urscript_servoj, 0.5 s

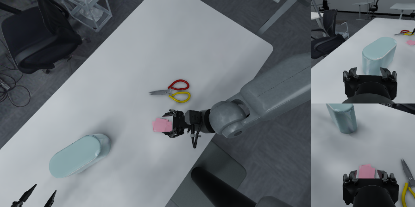R joints 25 40 -92 116 101 -19 30, 451 -64 70, 42 36 -83, 64 -77 -2, 70. L joints -12 -49 85 -10 -85 -22 82, 629 418 126, 36 -73 -57, -90 -44 0, 81. Camera 444 -1 755, 14 -16 -98, -75 -66 0
servoj([0.4447, 0.6908, -1.6073, 2.0247, 1.7634, -0.3336, 0.5235]) # right
rq_move(56) # right
servoj([-0.2066, -0.8554, 1.4896, -0.1807, -1.4761, -0.3898, 1.4307]) # left
rq_move(25) # left

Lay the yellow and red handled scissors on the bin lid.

servoj([0.5782, 0.4484, -1.9558, 1.8117, 1.4760, 0.1052, 0.0839]) # right
servoj([-0.2064, -0.8554, 1.4837, -0.1807, -1.4714, -0.3898, 1.4307]) # left
rq_move(26) # left
